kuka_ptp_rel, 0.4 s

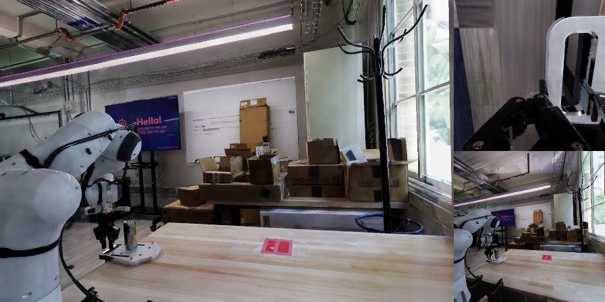R joints 3 56 35 -93 -39 134 -129, 554 363 35, -4 -1 -100, 2 -100 0, 36. Camera -313 -539 501, 95 31 -5, 30 -95 -7

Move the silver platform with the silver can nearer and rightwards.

PTP_REL {A1 0.42, A2 1.26, A3 -0.57, A4 0.63, A5 -0.64, A6 0.81, A7 0.14}
GRIP(36.6)
